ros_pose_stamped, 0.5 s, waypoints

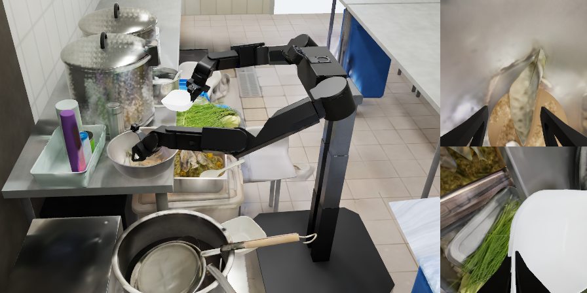R 466 -361 111, 35 1 -94, 82 -49 30, 3. L 709 14 74, 56 -32 -77, -60 -79 -10, 55. Camera 553 1565 1164, -9 -82 -56, -99 11 0
right_pose: {position: {x: 0.4661, y: -0.3606, z: 0.1108}, orientation: {x: 0.849, y: 0.497, z: 0.157, w: 0.087}}
right_gripper: {position: 0.0035}
left_pose: {position: {x: 0.7086, y: 0.0139, z: 0.0742}, orientation: {x: 0.885, y: -0.318, z: 0.336, w: 0.061}}
left_gripper: {position: 0.0552}

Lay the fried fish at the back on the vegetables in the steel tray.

right_pose: {position: {x: 0.4697, y: -0.3618, z: 0.1277}, orientation: {x: 0.844, y: 0.498, z: 0.173, w: 0.098}}
right_gripper: {position: 0.0000}
left_pose: {position: {x: 0.7036, y: 0.0099, z: 0.0647}, orientation: {x: 0.887, y: -0.314, z: 0.330, w: 0.073}}
left_gripper: {position: 0.0560}
